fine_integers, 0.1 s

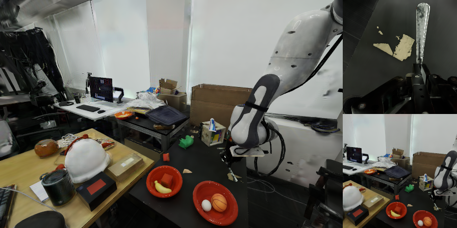R 503 -48 69, 3 -1 -100, 64 77 1, 7. Camera 322 527 563, 70 -61 -36, -66 -76 1
50256,-4799,6935,10659,29219,-41,681

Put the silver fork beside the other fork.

51763,-7317,6720,7134,30195,-323,40
